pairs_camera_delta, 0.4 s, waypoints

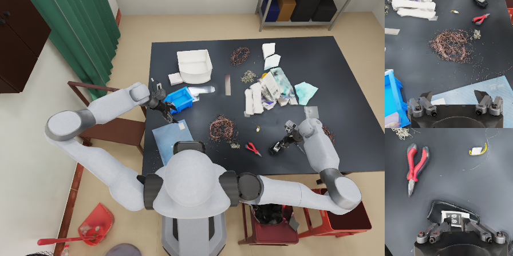R 541 109 1265, -14 36 92, 58 -73 37, 18. L -88 -67 1169, 55 33 77, 11 88 -46, 82. Camera 1231, -1 -46 -89

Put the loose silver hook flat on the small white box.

R: position x=+9 y=-9 z=-40 rotation rx=+0.0 ry=+0.1 rz=+0.0 grip=+1 | L: position x=+0 y=+0 z=+0 rotation rx=+0.0 ry=+0.0 rz=-0.1 grip=+1
